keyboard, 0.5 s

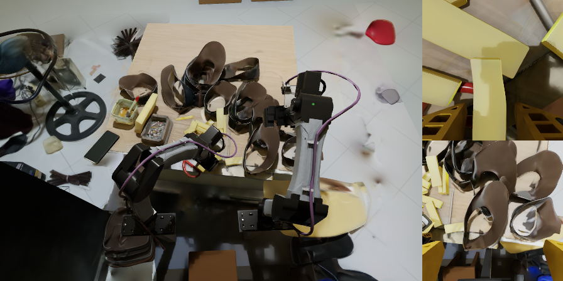R 231 666 429, -2 89 45, 100 2 2, 93. L -31 939 391, 14 98 15, 73 0 -68, 42. Camera 963, -2 88 47, 100 2 0

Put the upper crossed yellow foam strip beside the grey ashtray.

L> d1 r1 l1 x17
